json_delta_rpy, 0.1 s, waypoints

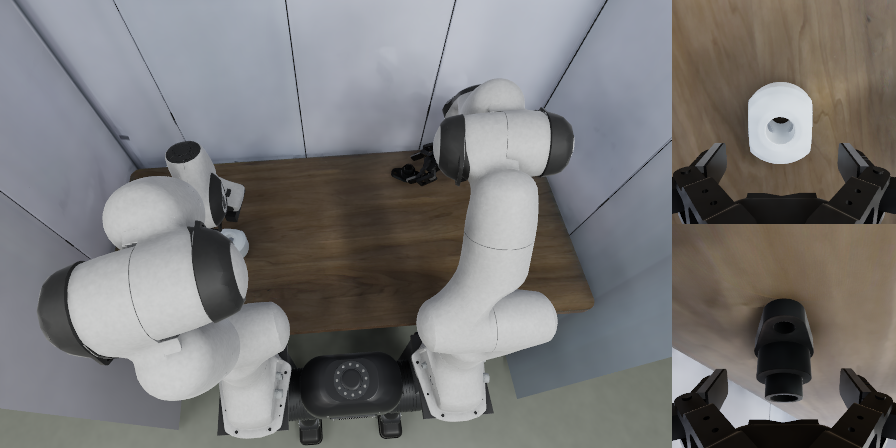R 576 -246 43, 22 68 -70, -95 31 -1, 85. L 350 317 144, 0 1 -100, -98 18 0, 85. Camera -190 35 1110, 48 -2 -88, -7 -100 -2

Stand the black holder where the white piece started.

{"right": {"position": {"x": -14.4, "y": -27.1, "z": 43.0}, "rotation": {"roll": -0.4, "pitch": 0.4, "yaw": 0.4}}, "left": {"position": {"x": -0.9, "y": -0.2, "z": 0.7}}}
